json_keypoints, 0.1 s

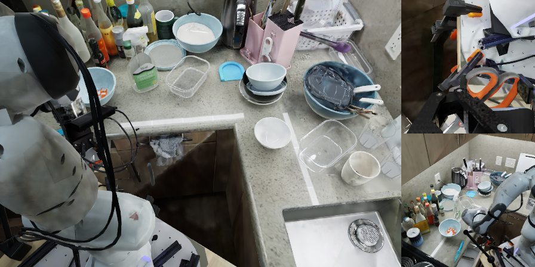R 141 207 80, -35 -50 -79, -92 1 40, 68. Camera -38 -272 880, 47 27 -84, 49 -87 0
{"arm": {"points": [183.4, 267.1, 175.3, 181.5, 206.3, 62.9, 101.0, 207.5, 98.0]}}

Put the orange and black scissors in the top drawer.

{"arm": {"points": [189.1, 296.6, 139.0, 166.0, 246.3, 29.9, 122.0, 252.3, 46.8]}}
